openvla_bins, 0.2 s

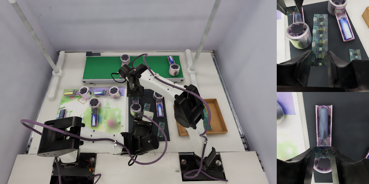R -17 24 886, -2 22 98, 100 0 2, 27. L 30 142 806, 20 -64 74, 98 20 -9, 28. Camera 851, 2 -52 -86

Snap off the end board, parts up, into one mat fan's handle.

128 127 131 131 128 126 0 128 128 128 128 128 128 0
